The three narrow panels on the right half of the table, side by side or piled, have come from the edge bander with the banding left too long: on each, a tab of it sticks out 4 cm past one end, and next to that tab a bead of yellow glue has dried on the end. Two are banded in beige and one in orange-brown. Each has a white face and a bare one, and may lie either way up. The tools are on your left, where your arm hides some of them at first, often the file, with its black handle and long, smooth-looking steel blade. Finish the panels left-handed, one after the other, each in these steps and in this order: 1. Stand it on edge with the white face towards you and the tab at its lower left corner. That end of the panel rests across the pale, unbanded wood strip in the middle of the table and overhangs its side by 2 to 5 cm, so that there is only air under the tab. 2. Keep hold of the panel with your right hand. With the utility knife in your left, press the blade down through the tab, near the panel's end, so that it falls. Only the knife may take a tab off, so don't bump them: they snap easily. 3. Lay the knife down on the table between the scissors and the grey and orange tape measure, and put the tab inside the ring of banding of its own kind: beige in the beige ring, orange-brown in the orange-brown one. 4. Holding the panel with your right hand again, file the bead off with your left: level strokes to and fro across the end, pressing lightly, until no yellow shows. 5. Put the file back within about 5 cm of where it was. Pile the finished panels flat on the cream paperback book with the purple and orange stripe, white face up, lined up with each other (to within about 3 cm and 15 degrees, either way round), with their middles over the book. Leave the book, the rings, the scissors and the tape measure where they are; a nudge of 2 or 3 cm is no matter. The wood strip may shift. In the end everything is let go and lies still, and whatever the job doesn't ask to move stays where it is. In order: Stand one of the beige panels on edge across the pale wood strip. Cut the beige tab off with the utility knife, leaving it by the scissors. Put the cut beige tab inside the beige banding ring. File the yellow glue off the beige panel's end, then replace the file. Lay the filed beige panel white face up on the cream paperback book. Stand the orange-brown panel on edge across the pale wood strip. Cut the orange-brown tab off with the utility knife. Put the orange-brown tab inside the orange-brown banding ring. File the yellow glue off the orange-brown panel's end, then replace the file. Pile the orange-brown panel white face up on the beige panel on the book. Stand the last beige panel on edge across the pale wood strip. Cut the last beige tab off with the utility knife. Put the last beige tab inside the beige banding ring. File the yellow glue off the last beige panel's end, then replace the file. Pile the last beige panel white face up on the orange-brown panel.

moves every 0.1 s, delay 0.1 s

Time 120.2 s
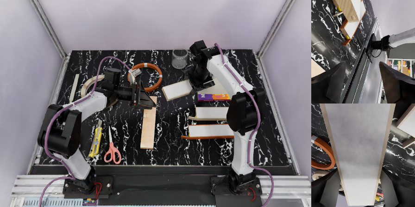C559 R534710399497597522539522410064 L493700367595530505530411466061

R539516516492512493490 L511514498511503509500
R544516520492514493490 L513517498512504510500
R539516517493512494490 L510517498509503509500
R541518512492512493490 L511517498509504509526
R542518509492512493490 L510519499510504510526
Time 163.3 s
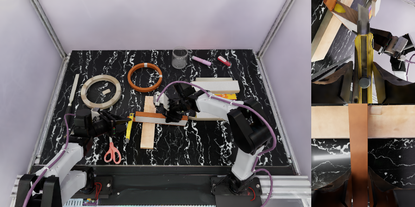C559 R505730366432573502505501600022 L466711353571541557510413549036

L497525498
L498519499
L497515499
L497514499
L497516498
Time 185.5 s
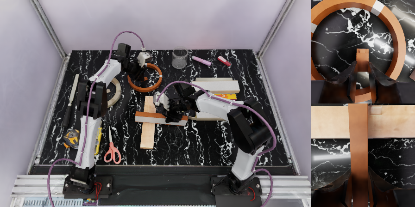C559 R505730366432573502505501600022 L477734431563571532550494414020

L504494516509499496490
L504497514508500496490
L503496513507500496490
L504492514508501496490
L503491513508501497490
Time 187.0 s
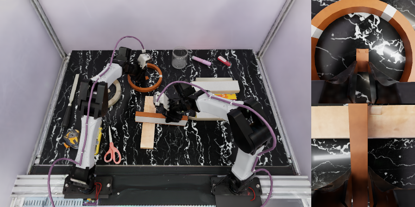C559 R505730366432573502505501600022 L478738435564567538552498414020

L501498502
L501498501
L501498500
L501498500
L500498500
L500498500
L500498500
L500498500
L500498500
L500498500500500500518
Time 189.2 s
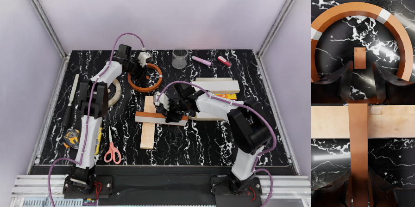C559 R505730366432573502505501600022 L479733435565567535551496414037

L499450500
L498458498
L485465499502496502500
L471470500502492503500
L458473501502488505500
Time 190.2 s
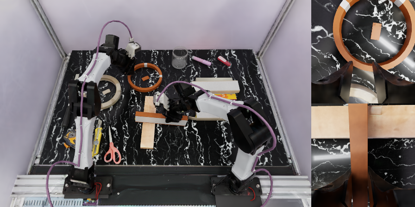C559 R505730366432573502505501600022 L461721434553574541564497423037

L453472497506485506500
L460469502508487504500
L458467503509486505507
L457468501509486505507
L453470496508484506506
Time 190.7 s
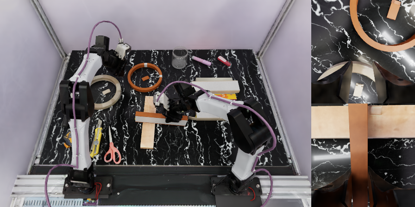C559 R505730366432573502505501600022 L448721430541579545573500432040

L461470499508487505500
L458470498509486505500
L458471496509486505500
L454474489507484506500
L461472494508487505500
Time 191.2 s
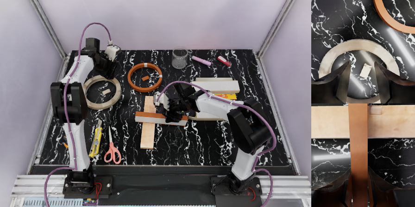C559 R505730366432573502505501600022 L434720425529583548582504442043

L460472494509486506500
L460474491508486506500
L456477485507484507500
L463476491508486506500
L461475489508486507500
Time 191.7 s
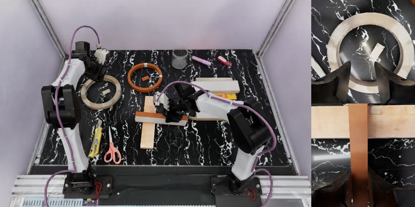C559 R505730366432573502505501600022 L420720418516586549588509454043

L462476486508486507500
L458479480507485508500
L464479485508486506500
L463478485508486507500
L464480483508486508500
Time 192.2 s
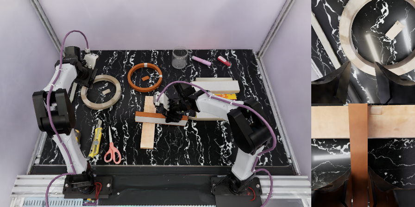C559 R505730366432573502505501600022 L408719409503587548593515466043

L461482477507484508500
L466481482508486507500
L466480481508486508500
L466482479508486508500
L464485473506484509500
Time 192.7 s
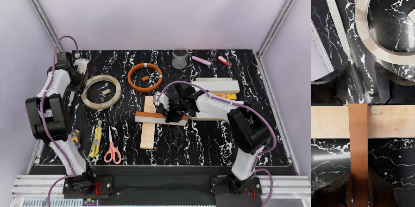C559 R505730366432573502505501600022 L398719400491588546595521478043

L468485479507486508500
L471486482507487508500
L476488484507489507500
L478490484507489507500
L478489486507490507500
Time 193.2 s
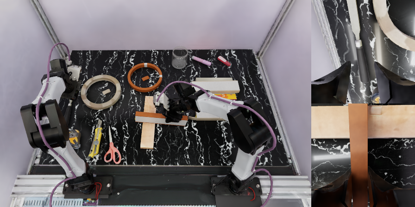C559 R505730366432573502505501600022 L390720389481589542596526489043

L480488490508490507500
L482487494508492506500
L485489497508493505500
L487491499509494505500
L489493500509495504500
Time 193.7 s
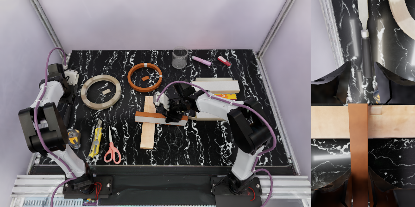C559 R505730366432573502505501600022 L386722384475588540595529494043

L490494501508495504500
L490493503509495504500
L490490504509495504500
L491490504508496504500
L491487504508496504500
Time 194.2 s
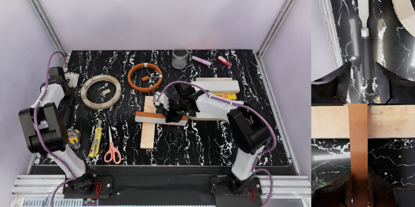C559 R505730366432573502505501600022 L386724383474588540595530495043

L491486504508496504500
L491487504508496503500
L492487503508496503500
L493487503507496503500
L495490503505497502500
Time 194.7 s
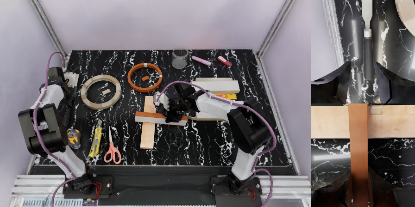C559 R505730366432573502505501600022 L384723383472586542595532498043

L497495503503499501500
hold
L500502500
L501503499
L501503499
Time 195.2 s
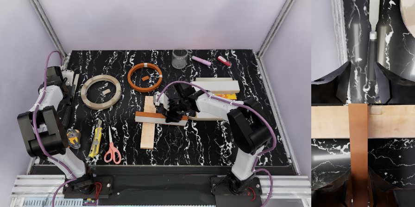C559 R505730366432573502505501600022 L383720384469584546594533502043

L501503499
L501503499
L502502499
L502502499
L501502499
L501502499
L500511498
L499521498499499500500
L498530498
L497531501
L496528504
L495522506503499501500
L495512508503499501500
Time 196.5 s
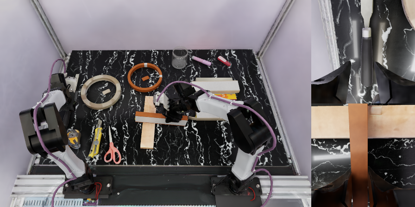C559 R505730366432573502505501600022 L384731381470586542595532501044

L496510508503499501500
L497509507503499501500
L498511505
L498513503
L498512504
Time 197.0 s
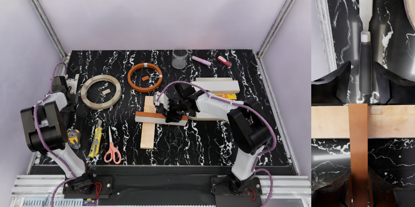C559 R505730366432573502505501600022 L383735382470585544594533502044

L498511504
L498511504
L498508503
L498506503
L498504503
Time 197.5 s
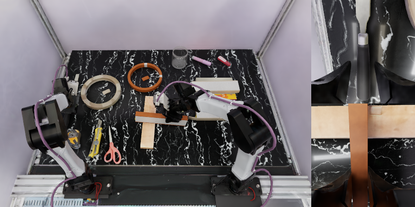C559 R505730366432573502505501600022 L383738382470584544594533502044

L498504502
L498504502
L499504502
L499504501
L499504500
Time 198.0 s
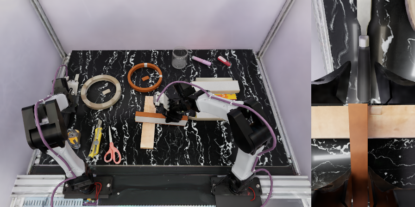C559 R505730366432573502505501600022 L383738383469583546594534502044

L500504499499499500460
L500504498498500500460
L500502498498500500469
L501500498499500500481
L501500498499500500481
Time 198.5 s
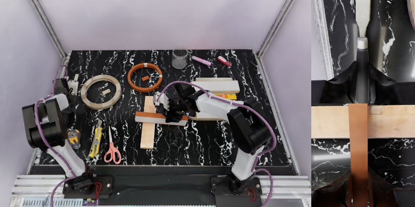C559 R505730366432573502505501600022 L382738384468583545594534503020

L501500498499500500481
L501500498
L501500498
L501500498
L501500498
L501500498
L501500498
L501500498
L501500498
L501500498
L501500498
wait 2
L501489499
L500477499
L500455500
L500434504
L507427512508502497490
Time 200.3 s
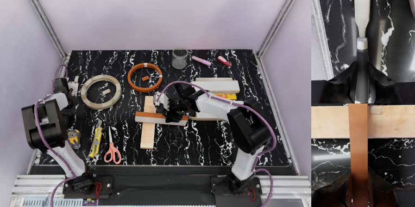C559 R505730366432573502505501600022 L383737380470587539595532502019

L514430517514502494490
L529449517517502487490
L542466516518503481490
L551474518519504477490
L555476519521505475490
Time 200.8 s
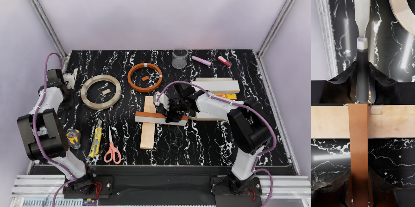C559 R505730366432573502505501600022 L390722379479588543598522504019

L541478517518504481490
L542478517518504480490
L543476518518504479490
L537477517517504483490
L541474518519505481490
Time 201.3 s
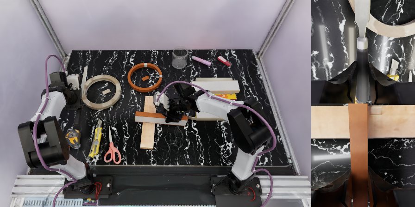C559 R505730366432573502505501600022 L405722378500587549600497505019

L544472518520505479490
L537473518519505482490
L541471516518506480490
L545469516519507478490
L538471516518507481490
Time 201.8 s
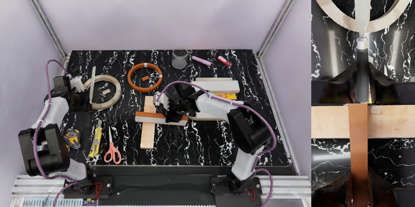C559 R505730366432573502505501600022 L417721375517583553597477504019

L542470511518508479490
L545468510517508477490
L538470511517507481490
L542468507516509479490
L544466504516510476490
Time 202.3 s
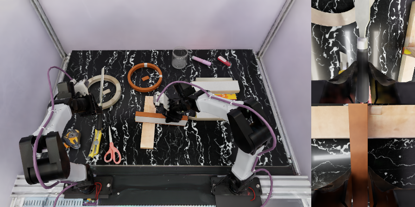C559 R505730366432573502505501600022 L430720371535576555590457502019

L537468505516509480490
L540465500515510478490
L541462497514511476490
L535464500514510479490
L538463494513512477490
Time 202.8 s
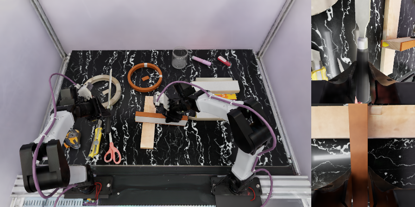C559 R505730366432573502505501600022 L441717366552566554579439499019

L539461490512513476490
L534463492512512479490
L535462487511514478490
L535462485510514477490
L529466488510513480490
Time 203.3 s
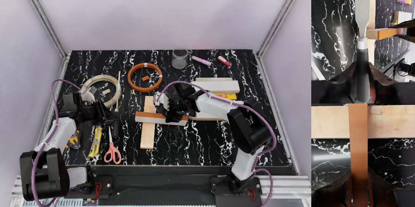C559 R505730366432573502505501600022 L451713360567555550565424496019

L525477491507512483490
L521487496504510485490
L516489499505509488490
L514495501503508490490
L511495504504507492490
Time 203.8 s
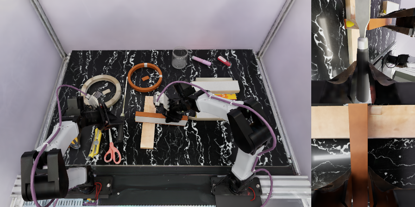C559 R505730366432573502505501600022 L457714355576550542555416500019

L511495506505506493490
L511496505505506493490
L510494506506506493490
L508493507507505494490
L508492508507505494490
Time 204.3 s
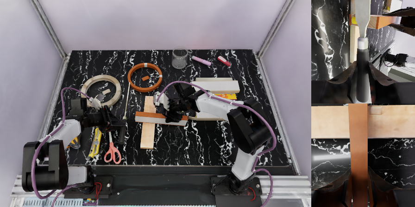C559 R505730366432573502505501600022 L458719354577552537553416507019

L508492507507505494490
L508493508507505494490
L507492508508505494490
L507489508509505494490
L507486507510505494490
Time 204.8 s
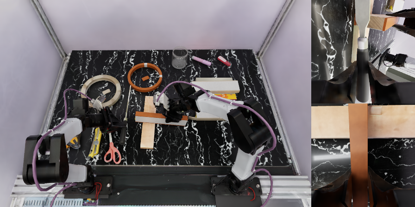C559 R505730366432573502505501600022 L459722354577553535553416511019

L507485507511505495490
L506485507511505495490
L506485507511505495490
L506485507510505495490
L505486505509504495490
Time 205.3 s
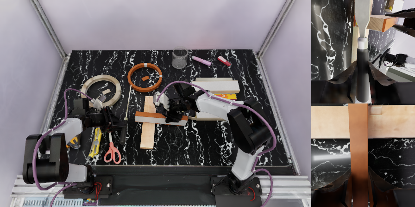C559 R505730366432573502505501600022 L459721355578552536552415509019

L504488504507504496490
L503491503505503497490
L502495502503502498490
L500497502
L499499502
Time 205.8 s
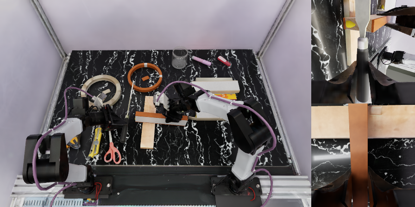C559 R505730366432573502505501600022 L461718356582546536548412502019

hold
hold
hold
L502510496499499502490
L506520490498498504490
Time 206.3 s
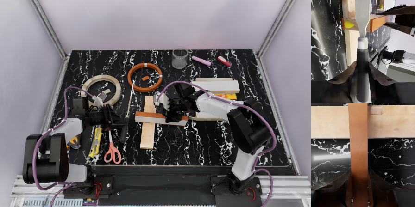C559 R505730366432573502505501600022 L461718356582545536548412501019

L511530484498498505490
L515538479496497506490
L515529481496497506490
L514518486498497505490
L507508485500498503490
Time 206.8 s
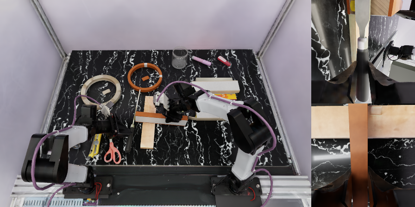C559 R505730366432573502505501600022 L467727348582548530551414500020

L503506477499499502490
L499505475497500501490
L497505478496500501490
L494507498495498502490
L491509515495496502490
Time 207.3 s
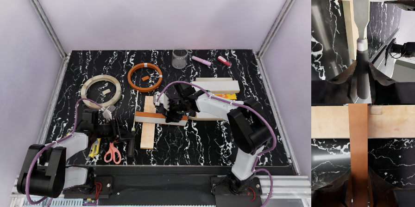C559 R505730366432573502505501600022 L468726343582548531552415496019

L495509519495497501490
L499506521497498501490
L503500504500501500490
L504498491501503500490
L502497479501504500490
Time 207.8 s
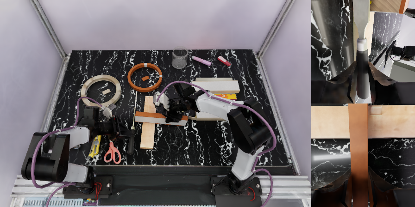C559 R505730366432573502505501600022 L467729346581551529553415502019

L501498470500505500490
L498502481498503500490
L495506495496501501490
L493509514495499501490
L493507525496498501490
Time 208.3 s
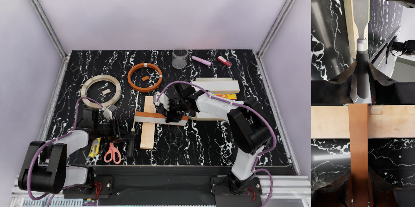C559 R505730366432573502505501600022 L468727343582549528552415496019

L499504515497499500490
L504501499499501500490
L505499482499503500490
L503499472499504500490
L500500473498503500490
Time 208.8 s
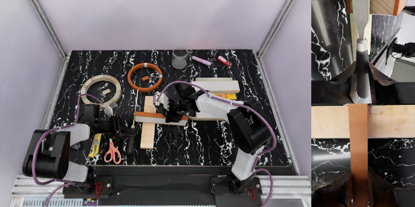C559 R505730366432573502505501600022 L468728347582550526553415497019

L498503476496503500490
L494506498495501500490
L492508515495499501490
L497507516495499500490
L503504513497500500490
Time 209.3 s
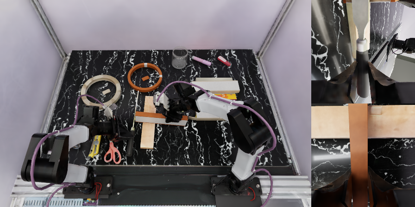C559 R505730366432573502505501600022 L467728345583550524552415496019

L504501495498502500490
L504499483499503500490
L502498475498504500490
L501498467498505500490
L488494473497502500490
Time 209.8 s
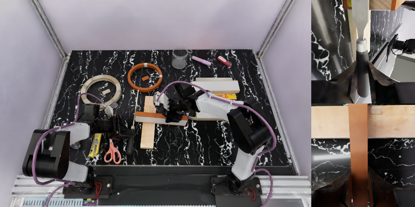C559 R505730366432573502505501600022 L468727345583550523552415495019

L475491482495498500490
L476487500494498500490
L481486515495499500490
L492485521496503499490
L496491515495503499490
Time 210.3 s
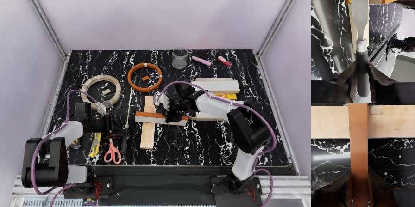C559 R505730366432573502505501600022 L461722347583550525553416494019

L497495509494502499490
L498495507494501499490
L498495508495501499490
L499495507495501499490
L499496505495501498490
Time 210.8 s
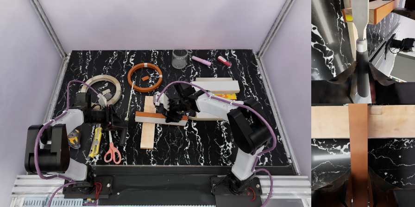C559 R505730366432573502505501600022 L461720353583551522553416493019

L499497503495500498490
L499497503495500498490
L499497504495500499490
L499497503495500499490
L499498501495500499490
